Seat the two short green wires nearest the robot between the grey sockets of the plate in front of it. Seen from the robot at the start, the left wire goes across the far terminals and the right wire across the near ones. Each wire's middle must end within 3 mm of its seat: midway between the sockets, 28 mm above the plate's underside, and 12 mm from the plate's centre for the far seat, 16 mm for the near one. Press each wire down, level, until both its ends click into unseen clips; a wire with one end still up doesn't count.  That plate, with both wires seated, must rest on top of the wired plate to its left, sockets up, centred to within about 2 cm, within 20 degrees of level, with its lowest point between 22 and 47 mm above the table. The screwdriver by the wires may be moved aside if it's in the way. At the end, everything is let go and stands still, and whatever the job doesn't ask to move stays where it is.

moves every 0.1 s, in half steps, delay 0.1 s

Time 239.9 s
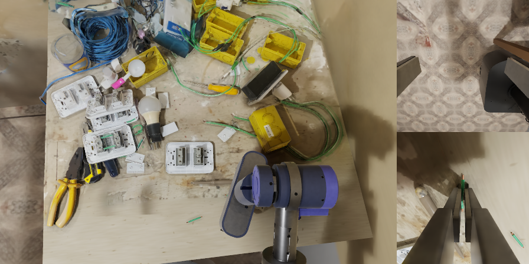C574 R521686261499600500466500406003e532641185 L337652257498600499600502500090e333639201

R498478503
R495456506
R474440523500488500498
R454430535500476500498e504480575
R428450558500466500498e501472585
R413476574501456498498
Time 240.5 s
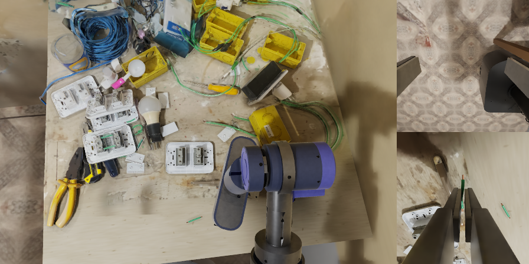C574 R511674268499600499482499402003e531637195 L337652257498600499600502500090e333639201

R418492568500466500498
R428500558500478500498
R453510537500488500498
R475518518e508494519
R489516507e517502511
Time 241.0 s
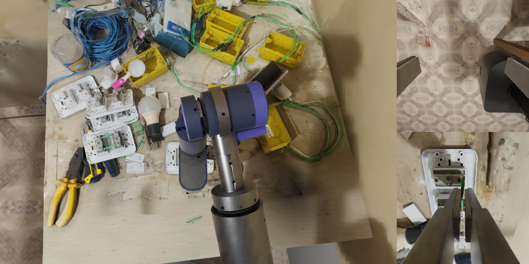C574 R494675280499600499501499400003e527630208 L337652257498600499600502500090e333639201

R499510504
R502506501
hold
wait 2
R503506502
R503514502502502501498
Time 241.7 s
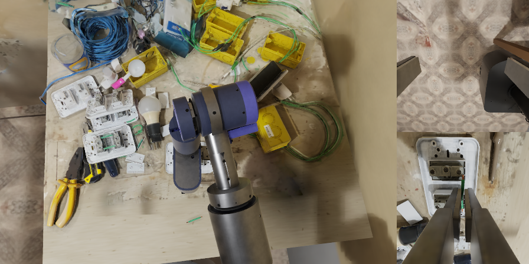C574 R495677282500600499502499400003e528630209 L337652257498600499600502500090e333639201

R502516501
R500516500
R500512500e516504505
R501510498e519504508
R502506501
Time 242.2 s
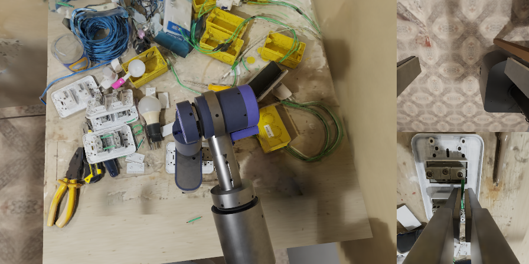C574 R495680282499600500501500400003e530631208 L337652257498600499600502500090e333639201

hold
hold
hold
R502500501500500500514
R502500501500500500512
R501480498500500500510
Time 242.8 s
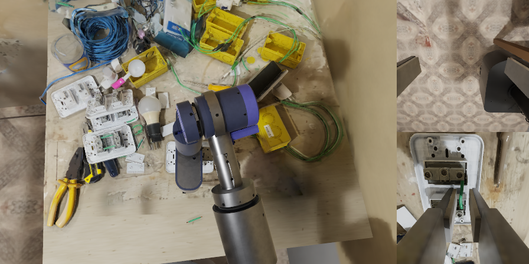C574 R495680282499600499501499400018e531632208 L337652257498600499600502500090e333639201

R501460496500500500507
R504462460500490500500
R508472422500478500500
R511490399500468500500e535542446
R513504388500460500500e545546437
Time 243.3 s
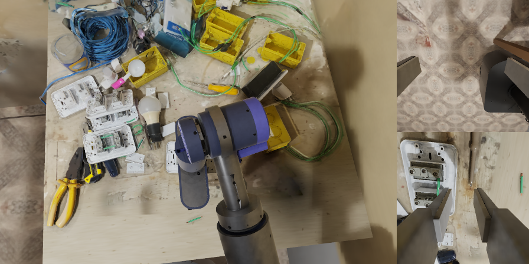C574 R497673265499600500520500402023e535636201 L337652257498600499600502500090e333639201

R515514402500468497500
R511518419498478499500
R506520451500488500500
R504524475
R503518490
